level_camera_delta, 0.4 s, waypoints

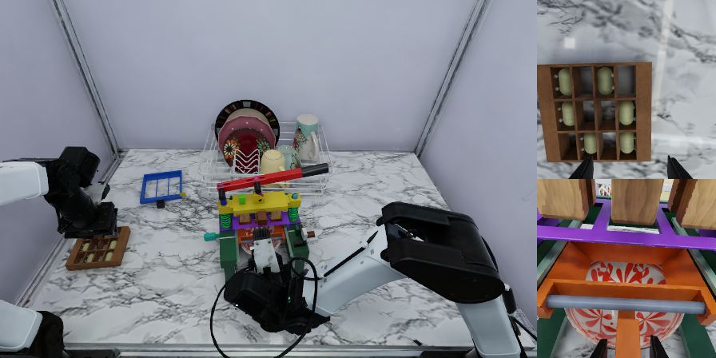R -4 590 418, -13 30 94, 99 -6 15, 29. L -394 562 458, -3 97 26, 99 0 12, 54. Camera 652, 1 64 77, 100 -2 0

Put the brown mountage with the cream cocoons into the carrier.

R501500499500501500501 L503513505500500501501
